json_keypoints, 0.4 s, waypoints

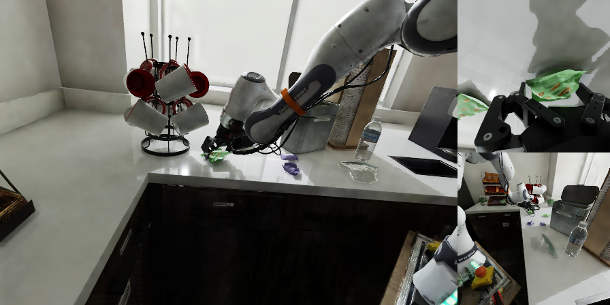R 719 104 13, 41 -7 -91, 17 99 0, 89. Camera 164 656 389, 61 -68 -41, -70 -70 11
{"arm": {"points": [670.6, 113.2, 122.1, 710.2, 50.9, 13.0, 728.6, 158.1, 12.6]}}

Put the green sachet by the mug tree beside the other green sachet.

{"arm": {"points": [684.1, 115.7, 114.2, 727.5, 74.7, 5.1, 739.6, 138.4, 5.3]}}
